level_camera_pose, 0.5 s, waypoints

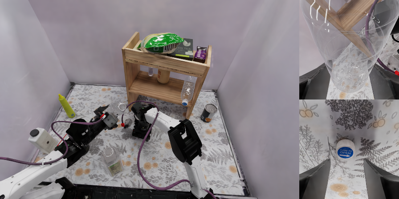R 8 835 438, -15 99 2, 15 1 99, 52. L -157 596 443, 59 -1 81, 63 63 -45, 54. Camera 866, 2 75 66, 100 -3 0
R502709360485599502515501599052 L461649361559499581563563455054

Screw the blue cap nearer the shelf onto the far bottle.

R501712359486599500516502599052 L461649361559499581563563455013
